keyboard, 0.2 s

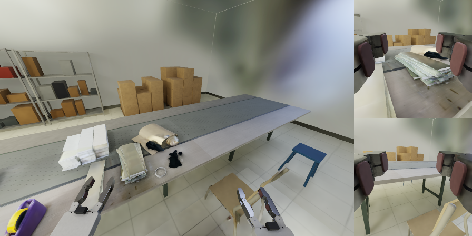R 410 636 408, -2 -13 99, 100 -1 2, 101. L -413 629 455, 0 -13 99, 100 1 0, 102. Base. Head 0 26. Camera 801, 1 45 89, 100 -2 0

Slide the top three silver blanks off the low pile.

B 3 0 -1.1
